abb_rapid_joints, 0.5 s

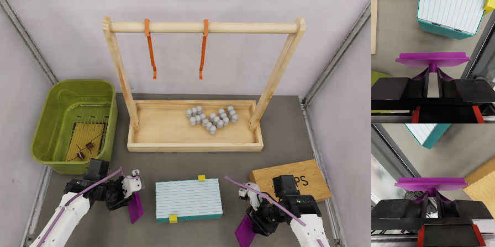R joints 3 64 49 -70 -27 -45, 153 -242 120, 4 47 -88, 76 -59 -28, 22. L joints -9 77 51 -47 32 57, 242 202 97, 14 -56 -81, -95 -31 6, 22. Camera 4 -2 1050, 50 0 -86, 1 -100 1
T_ROB_R: MoveAbsJ [2.7,63.9,49.2,-69.9,-27.2,-44.9], vmax, fine, tool0;
T_ROB_R: g_MoveTo 21.7;
T_ROB_L: MoveAbsJ [-9.0,77.0,50.7,-47.3,32.2,57.0], vmax, fine, tool0;
T_ROB_L: g_MoveTo 21.9;

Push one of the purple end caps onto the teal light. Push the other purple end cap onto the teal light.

T_ROB_R: MoveAbsJ [-5.2,70.2,45.5,-60.0,-47.0,-74.6], vmax, fine, tool0;
T_ROB_R: g_MoveTo 0.0;
T_ROB_L: MoveAbsJ [-4.3,71.5,31.6,-19.2,57.1,58.4], vmax, fine, tool0;
T_ROB_L: g_MoveTo 0.0;
